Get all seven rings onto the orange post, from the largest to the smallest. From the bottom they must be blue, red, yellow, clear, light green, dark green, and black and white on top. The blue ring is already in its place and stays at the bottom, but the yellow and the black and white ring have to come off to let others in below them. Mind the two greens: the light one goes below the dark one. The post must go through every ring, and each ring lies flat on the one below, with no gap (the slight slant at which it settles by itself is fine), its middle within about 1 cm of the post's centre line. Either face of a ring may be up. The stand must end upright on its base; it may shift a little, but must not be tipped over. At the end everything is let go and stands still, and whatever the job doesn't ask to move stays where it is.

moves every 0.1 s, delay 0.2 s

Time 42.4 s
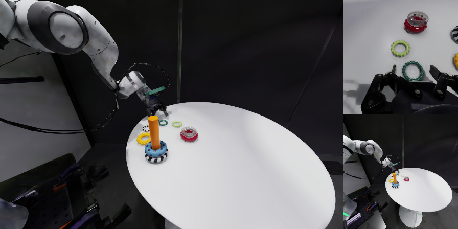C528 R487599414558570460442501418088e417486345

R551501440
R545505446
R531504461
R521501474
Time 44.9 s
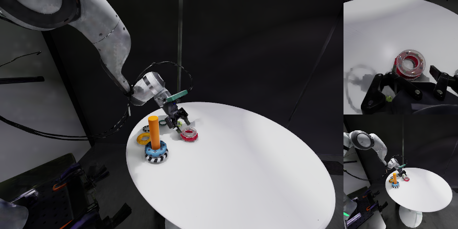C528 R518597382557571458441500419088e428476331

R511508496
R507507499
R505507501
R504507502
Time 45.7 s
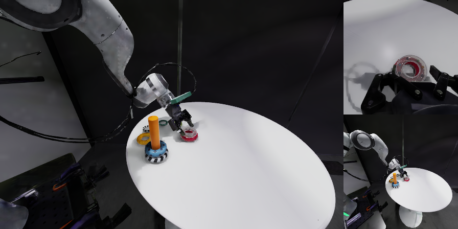C528 R522598379557571459441500419088e430477330

R503501503
R502500504
R501499503
hold
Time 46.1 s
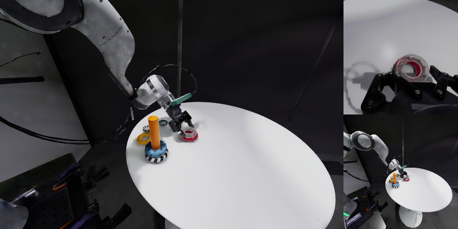C528 R522599379557571459442499419088e430478331

hold
hold
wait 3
R499500499500501500484
R499500499500501500484
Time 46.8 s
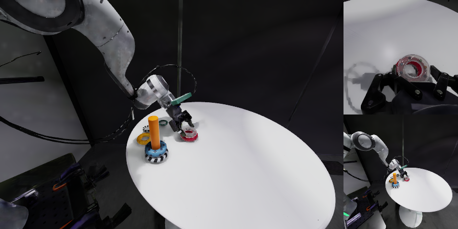C528 R523599379558570459442500418088e430478331

R499500499500501500487
R499500499500501500490
R499500499500501500490
R499500499500501500490
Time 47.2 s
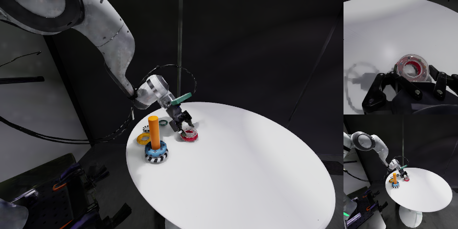C528 R523599379558570459442500419082e430478331

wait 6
R498483501
R497466501
R472464507
R445466511
R424481513
R413494510
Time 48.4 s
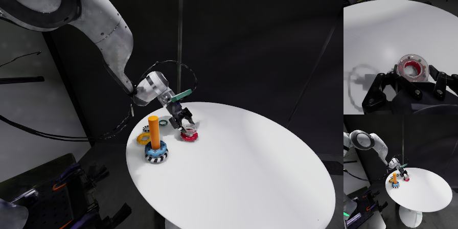C528 R521594381558570458440501420082e428476331

R421509505
R434518500
R457525495
R475529492
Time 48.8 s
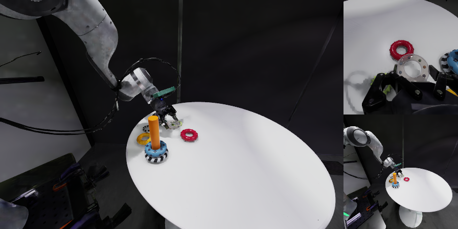C528 R499594388558570458442500419082e421471333

R489527493
R497525495
R500516499
R503508502502498499490
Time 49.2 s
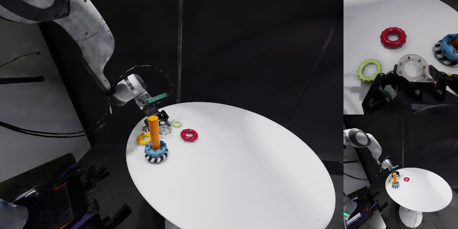C528 R489602386556570457440498420082e419472335

R505502505503497499490
R505500506503497499490
R505500506503497499490
R505500505503497499490
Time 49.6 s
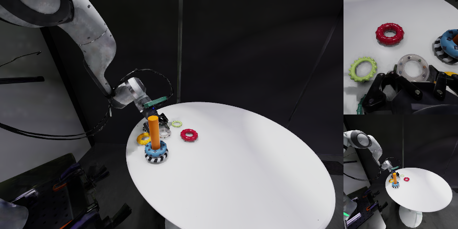C528 R488605385556570455440497420082e420474336

R505500503502498499490
R503499501
hold
hold
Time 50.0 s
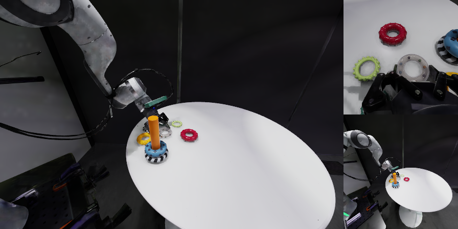C528 R490605386557571458441499419082e420474336

hold
R499500498
R499500498
R499500498
R499500498
R499500499
R499499499
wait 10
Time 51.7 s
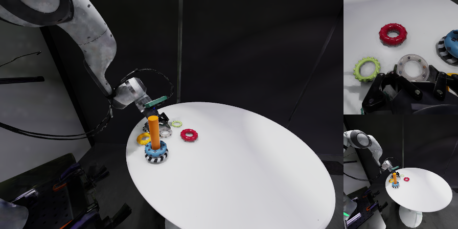C528 R490605386557571458441500419082e420474336

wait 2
R499501500500500500514
R500501500500500500506
R500500500500500500506
R500500501
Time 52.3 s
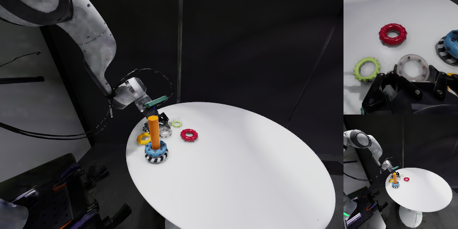C528 R490605386557571458441500419085e420474336

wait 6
R492487506
R483473513
R507467514505505505500
R533465511508511511500
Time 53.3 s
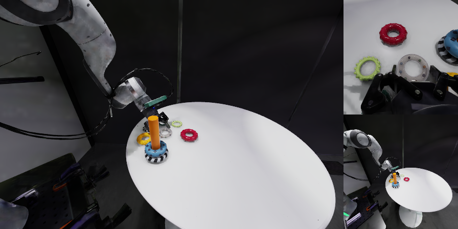C528 R489604387558571459442500419088e420473335

R556481504510514515500
R569499502511514517500
R558516504509511516500
R542527509507508514500
